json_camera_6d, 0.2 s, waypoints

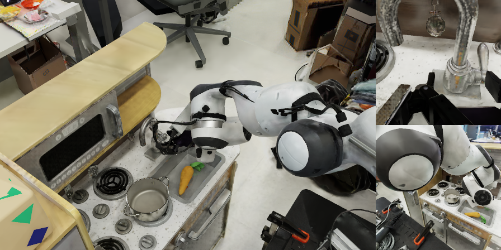R -84 52 1232, -75 11 66, 46 -63 63, 68. Camera 1045, 0 -72 -70
{"arm": {"position": [-0.084, 0.052, 1.232], "rotation": [-0.487, -0.767, -0.418, 0.456, -0.631, 0.627], "gripper": 0.068}}

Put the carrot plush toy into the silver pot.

{"arm": {"position": [-0.055, 0.054, 1.208], "rotation": [-0.600, -0.650, -0.467, 0.324, -0.731, 0.600], "gripper": 0.067}}
